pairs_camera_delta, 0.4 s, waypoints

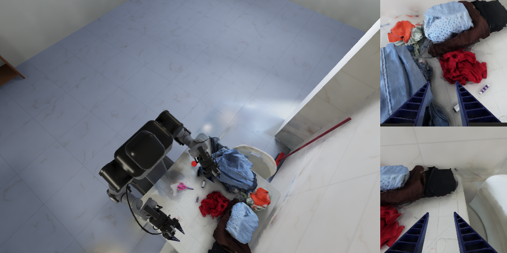R -55 685 1171, 73 67 14, -61 73 -31, 46. L 183 373 1326, 47 82 32, -80 55 -23, 47. Camera 1597, 0 -45 -89

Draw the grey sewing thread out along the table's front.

R: position x=+6 y=+14 z=+18 rotation rx=+6.6 ry=-4.2 rz=+6.6 grip=-6 | L: position x=-59 y=+12 z=+25 rotation rx=+8.9 ry=+1.1 rz=+8.5 grip=-7
